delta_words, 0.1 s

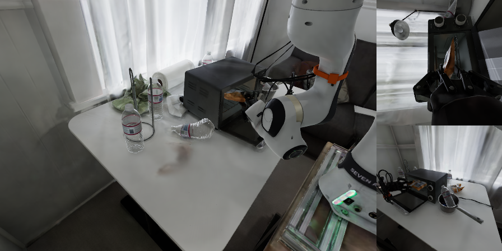R 260 391 678, -17 9 98, 2 100 -9, 40. Camera 530, 4 63 77, 100 -7 0

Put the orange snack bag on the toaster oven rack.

R left 3 down 11 away 6 tipnear 1 close 1
